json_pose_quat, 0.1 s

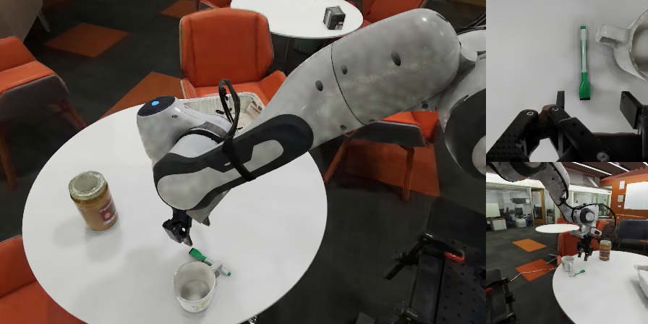R 671 145 112, -22 0 -98, 4 100 -1, 63. Camera 412 458 769, 31 -63 -71, -86 -51 7
{"arm": {"position": [0.671, 0.145, 0.112], "rotation": [0.109, -0.019, -0.994, 0.002], "gripper": 0.063}}

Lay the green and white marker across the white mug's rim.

{"arm": {"position": [0.669, 0.149, 0.063], "rotation": [0.148, -0.018, -0.989, -0.004], "gripper": 0.032}}
